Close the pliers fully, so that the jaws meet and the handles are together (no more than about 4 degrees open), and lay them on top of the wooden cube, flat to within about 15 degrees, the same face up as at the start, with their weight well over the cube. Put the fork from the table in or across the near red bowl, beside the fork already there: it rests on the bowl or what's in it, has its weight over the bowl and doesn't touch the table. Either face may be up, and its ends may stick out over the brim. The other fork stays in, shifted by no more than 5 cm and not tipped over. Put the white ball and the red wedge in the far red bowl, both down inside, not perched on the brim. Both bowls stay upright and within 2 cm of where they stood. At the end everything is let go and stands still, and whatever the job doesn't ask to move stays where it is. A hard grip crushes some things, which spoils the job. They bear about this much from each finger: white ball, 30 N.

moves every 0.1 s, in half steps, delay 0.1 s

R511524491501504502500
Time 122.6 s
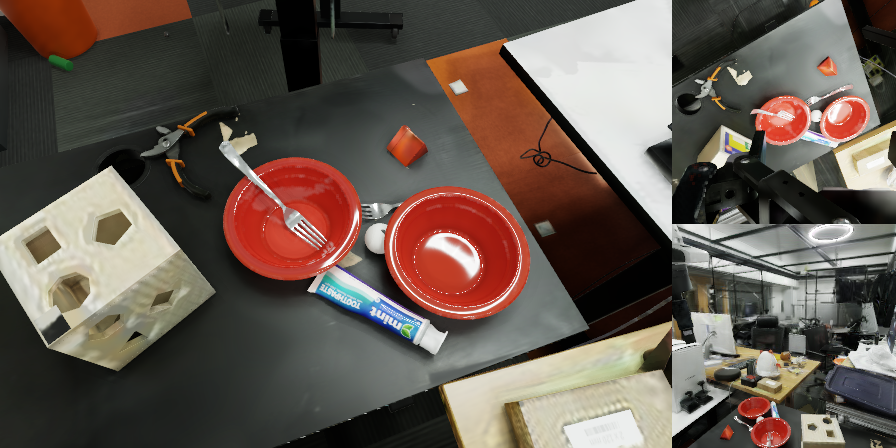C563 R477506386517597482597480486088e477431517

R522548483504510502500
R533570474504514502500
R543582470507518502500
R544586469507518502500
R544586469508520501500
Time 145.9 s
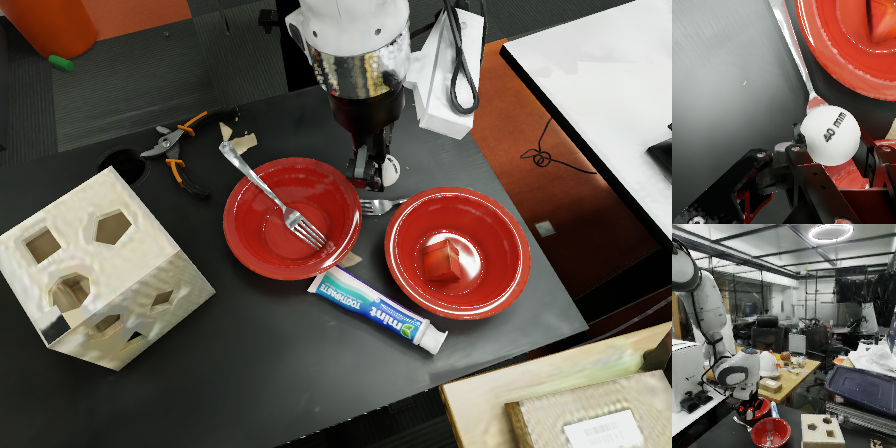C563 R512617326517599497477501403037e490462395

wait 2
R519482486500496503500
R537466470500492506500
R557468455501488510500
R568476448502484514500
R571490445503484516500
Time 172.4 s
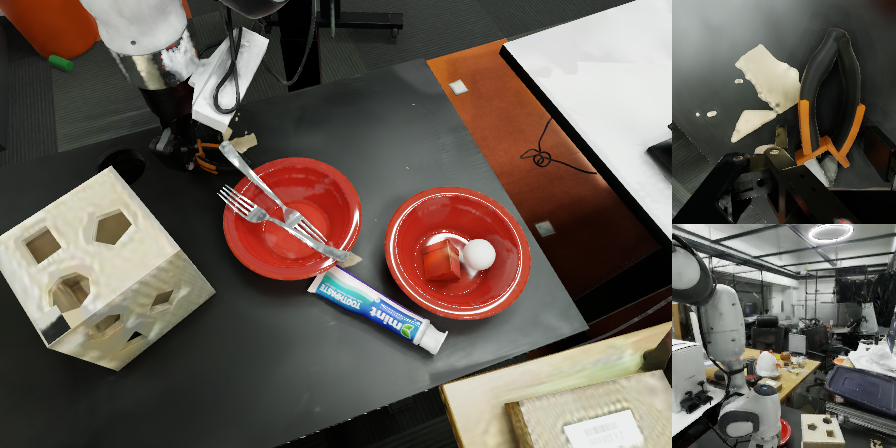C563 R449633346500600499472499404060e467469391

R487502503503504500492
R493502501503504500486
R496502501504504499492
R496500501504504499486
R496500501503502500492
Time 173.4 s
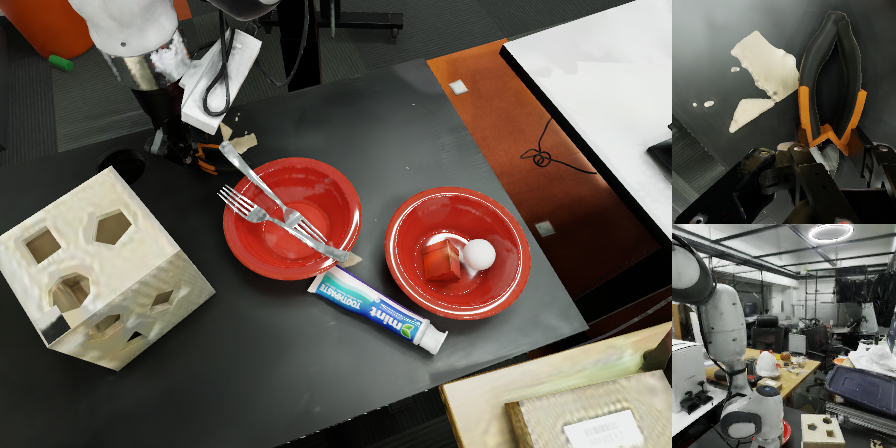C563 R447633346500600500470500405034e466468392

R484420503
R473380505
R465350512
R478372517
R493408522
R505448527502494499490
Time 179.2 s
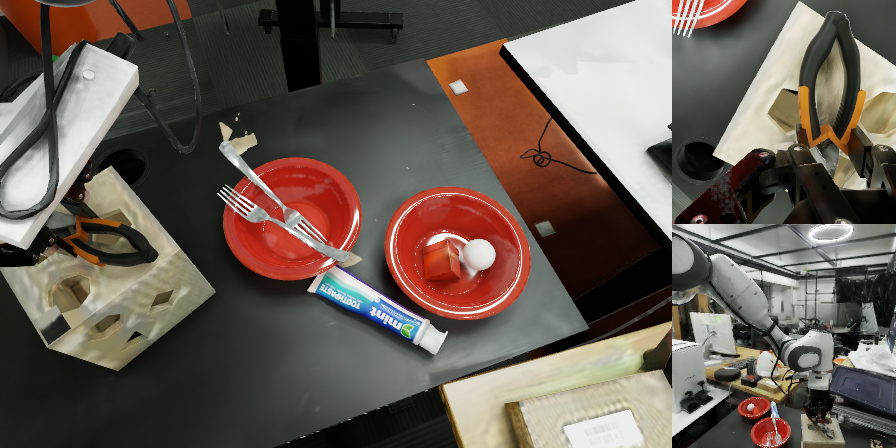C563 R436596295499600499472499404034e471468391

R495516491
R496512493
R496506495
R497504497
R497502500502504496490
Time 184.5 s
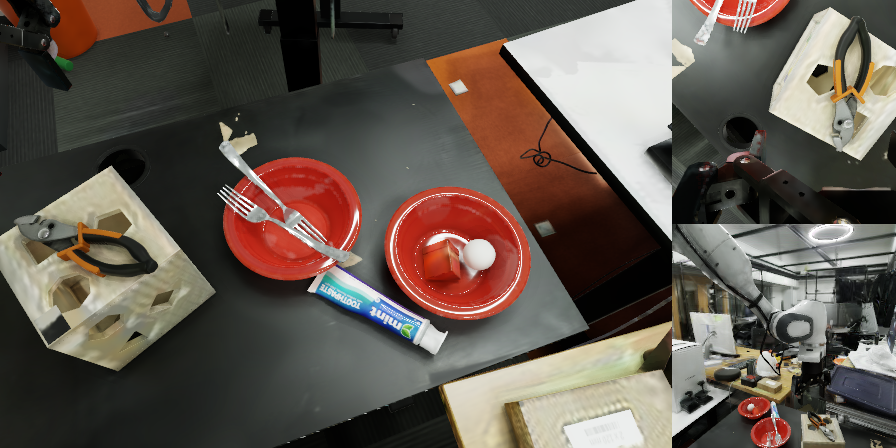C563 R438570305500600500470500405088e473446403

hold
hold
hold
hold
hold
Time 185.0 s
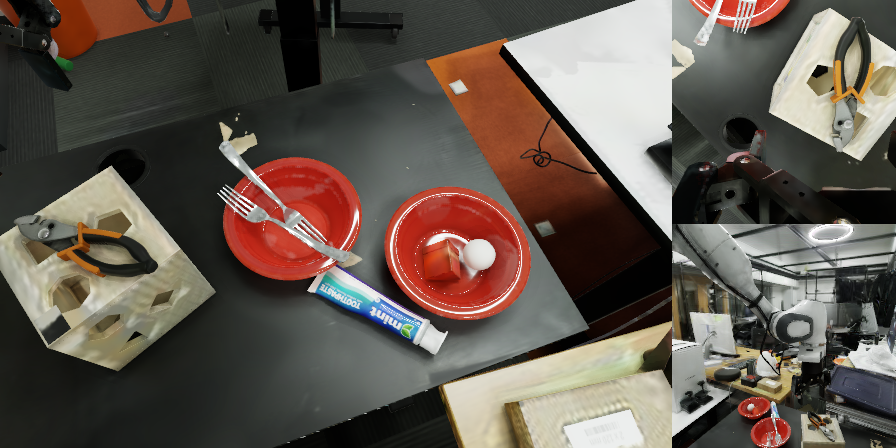C563 R438570305500600500470500405088e473446403

hold
hold
hold
hold
hold
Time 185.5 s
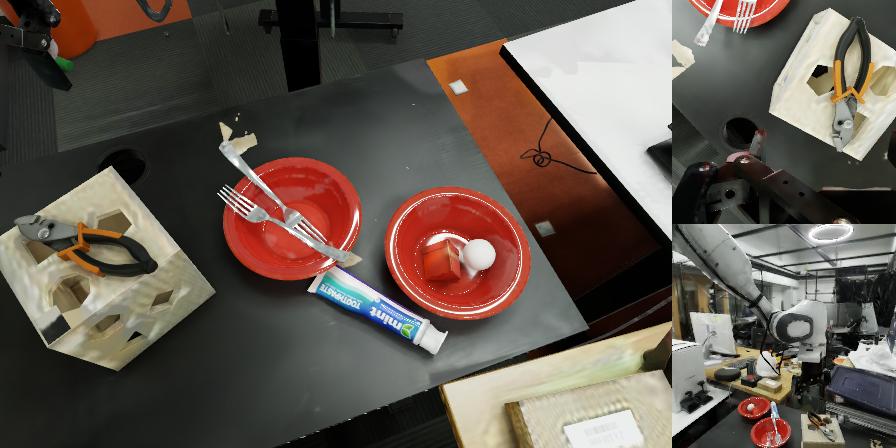C563 R438570305500600500470500405088e473446403

done
